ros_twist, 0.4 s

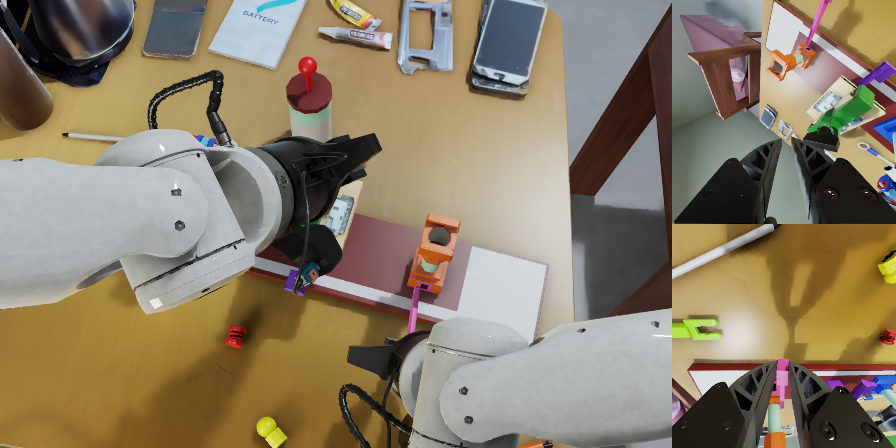R 287 -17 69, 33 12 -94, 5 99 14, 12. L 419 68 234, 59 -39 -71, -21 77 -60, 22. Camera 92 42 834, 40 4 -91, 11 -99 0

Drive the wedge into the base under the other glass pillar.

right_twist: {linear: {x: 0.007, y: -0.003, z: -0.052}, angular: {x: -0.19, y: 0.05, z: -0.19}}
right_gripper: {position: 0.000}
left_twist: {linear: {x: 0.000, y: 0.000, z: 0.000}, angular: {x: 0.00, y: 0.00, z: 0.00}}
left_gripper: {position: 0.022}
